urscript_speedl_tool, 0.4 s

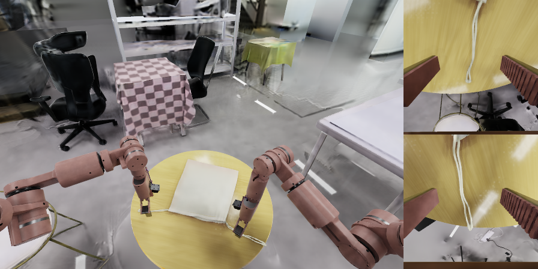R 156 705 359, -2 100 2, 57 0 82, 81. L -208 706 443, 3 100 0, 13 0 -99, 81. Base. Camera 740, 0 61 79, 100 0 0

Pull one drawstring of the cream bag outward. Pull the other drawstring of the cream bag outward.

speedl(in_tool([0.004, -0.009, 0.006, 0.01, -0.03, -0.04]), a=5) # right
rq_move(0) # right
speedl(in_tool([0.005, 0.001, 0.005, -0.02, -0.02, 0.05]), a=5) # left
rq_move(0) # left
set_base([0.000, 0.000, 0.000])
